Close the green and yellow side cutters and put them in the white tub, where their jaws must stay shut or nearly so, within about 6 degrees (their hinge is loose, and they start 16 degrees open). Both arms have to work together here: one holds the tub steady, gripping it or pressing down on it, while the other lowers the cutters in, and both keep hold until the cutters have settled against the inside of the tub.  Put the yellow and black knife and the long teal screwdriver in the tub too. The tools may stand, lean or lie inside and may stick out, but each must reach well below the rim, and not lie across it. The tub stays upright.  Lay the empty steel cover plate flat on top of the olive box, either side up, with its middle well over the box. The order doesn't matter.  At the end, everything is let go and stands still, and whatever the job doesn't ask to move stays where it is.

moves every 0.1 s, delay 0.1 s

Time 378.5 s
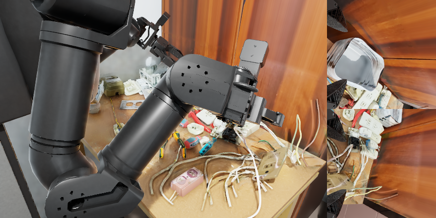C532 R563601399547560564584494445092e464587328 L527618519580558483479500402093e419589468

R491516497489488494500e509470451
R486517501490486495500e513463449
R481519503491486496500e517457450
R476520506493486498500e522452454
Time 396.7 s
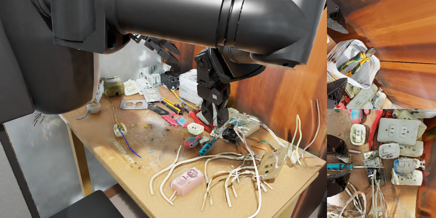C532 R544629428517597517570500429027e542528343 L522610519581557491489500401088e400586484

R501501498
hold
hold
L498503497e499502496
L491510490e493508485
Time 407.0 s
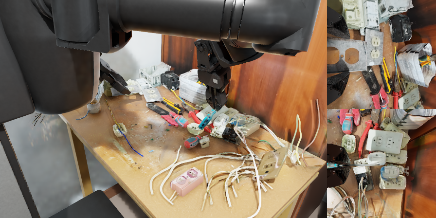C532 R546620438520596520570500429003e543525347 L467632496567571521531499405068e362585432

L499495501
hold
hold
hold
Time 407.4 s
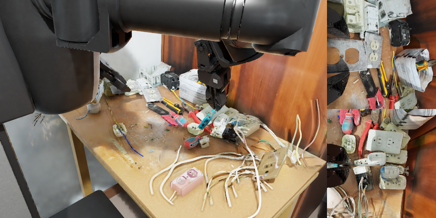C532 R546620438520596520570500429003e544525348 L466631497567570523534499406068e362585431

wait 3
R500493514503500497497 L497499504500495500490
R500487528506501494497 L493498510500491500490
R497489524505500495497 L495498508500493500490
R496490523505499495497 L494499510500492500490e502501499
R498487529507500493497 L493498512500489500490e504501498
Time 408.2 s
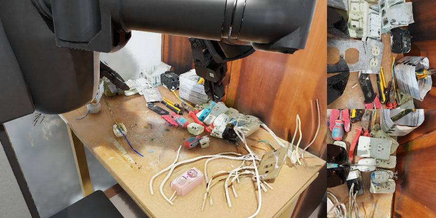C532 R547616447528592526569499428003e544526352 L464630500564571530544499410068e364585428

R496484535508500492497 L490497514500488501490
R496490522505499495497 L495497509500492500490
R496490522505499496497 L496496510500492499490
R499487529507501494497 L493497513500489500490e508503498
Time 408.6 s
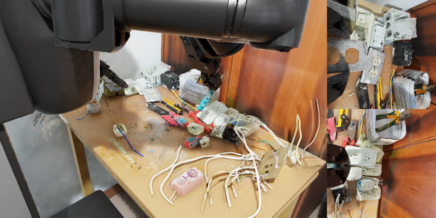C532 R547611457536587534569499428003e544527356 L461630504559572538555499416068e366585427

R497484535508500492497 L492496515500488500490e504503504
R496491523505500495497 L495496511501493500490
R497493523504500496497 L494497512501492500490
R501491530506501494497 L493497513500489500490
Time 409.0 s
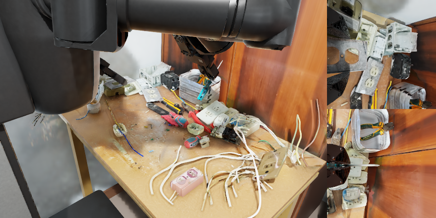C532 R547606468544580541568500427003e544528363 L458629508553572545565499424068e368586426

R501488536507500492497 L491497515500488500490
R500493523504500495497 L493498512500492500490
R502496523504501496497 L493500511500492501490
R506497530505501495497 L492499513500489501490
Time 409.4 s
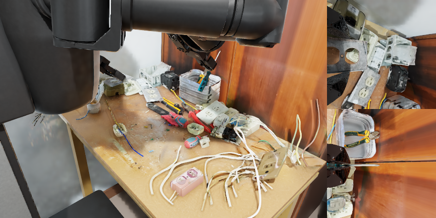C532 R548601480552572547567500426003e543531372 L455628513545572553576499435068e369587428

R505497536506501494497 L492498514500488500490
R504499523504501496497 L494499511500492500490
R504505522502501497497 L493500511500491500490
R508507529503501496497 L491499514500488500490e502503508
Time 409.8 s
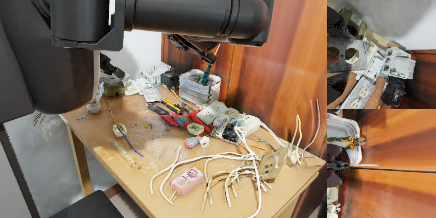C532 R550600491556565550566500425003e541533380 L452627516538572558584500445068e370588430

R506508534504501495497 L491499515499488500490
R505521522501502497497 L490499517499487501490
R502533513499502500497 L489498518500484500490
R501530505 L493498513500488500490e502503510
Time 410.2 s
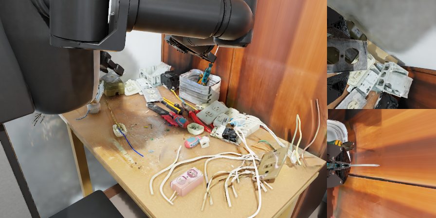C532 R553605502560561552565500424003e536537389 L448627523526573563593500462068e373590432

R499529502499501501497 L495503509499491500490e501502509
R499533502499502501497 L494506513500491500490
R498526500 L496505508499494500490
R498521499 L498508505499496500490
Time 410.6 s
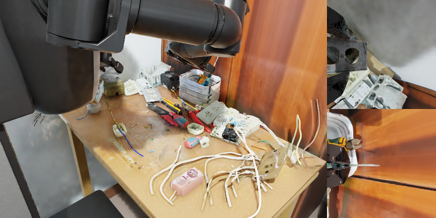C532 R553617503561562549563500422003e533543393 L445627527517573566597500476068e374590435

R500519501 L498512507499496500490e490499514
R499524499 L498516506499497500490e485498518
R499524500 L498518505499498502490
R499514500499500500514 L499512501499499501515
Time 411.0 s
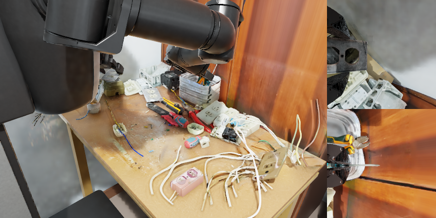C532 R553624503561562549563500422003e530547394 L444632530513574566598499481068e372590438

R498506500499500500511 L501504500499500500515e496499506
R499501501499500500509 L500501500500500500513e495499505
L499502500500500501506
L500502499
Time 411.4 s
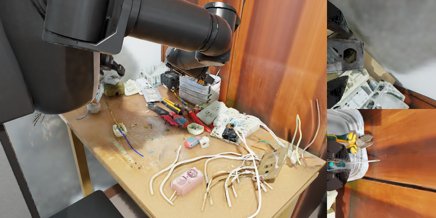C532 R552627503561563548562500422013e529549395 L444633530513574566598500481082e371590440

hold
hold
hold
R494489494 L501489496
R488478489500499500500 L502478493501500499500
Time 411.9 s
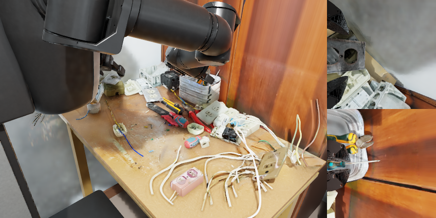C532 R552626503561563548562499422013e530548394 L444633529512575565598501481083e370590440

R482469488500495502527 L509468490504502498500e490497507
R479466488499492502527 L512466486505504499500e485496512
R481471491499490502520 L511475487504505500500
R483479494499490502508 L508484492503503499500
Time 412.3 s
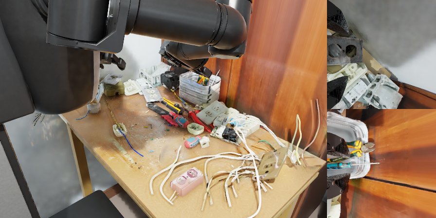C532 R543615497554566552570499429037e536541388 L447621525516571569597500478083e368589442

R488484494499492502500 L504491495
R490487496499494502500 L503493496e489496512
R493489497499495501500 L503494496501501500500e487495515
R494491498499496501500 L502496498
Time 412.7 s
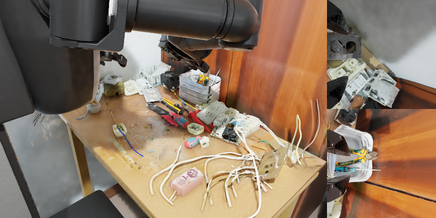C532 R540610495548568555576499435039e539536384 L449618523517570569597499477083e366589444

R495493498500497501500
R496494499500497501500
R496495498
R497494499500498500500 Le493497507
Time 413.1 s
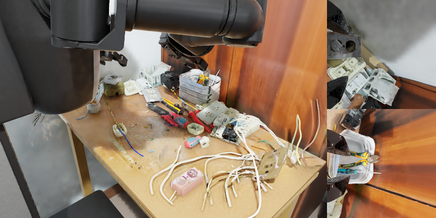C532 R537608495545569557579500438039e540534382 L449618523517570570597500476083e365588447

R496495499500497501500 Le493497507
R497495499
R499496499
R499498500
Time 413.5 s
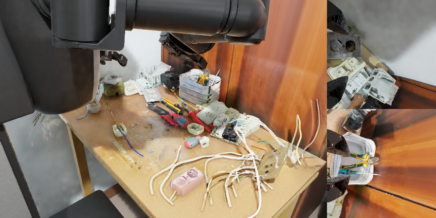C532 R536607494543569558580500441039e540532381 L449617523517570570597500476083e364588448

hold
hold
hold
hold
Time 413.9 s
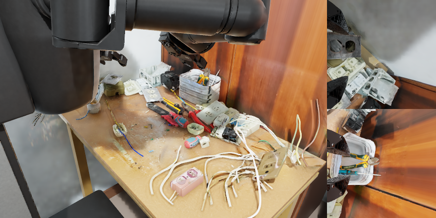C532 R536606494543569558580500441039e541532381 L449617523517570570597500476083e364588448

hold
R496503499498494500500
R492506498497489500500
R491509497496485499500
R488511497495482499500
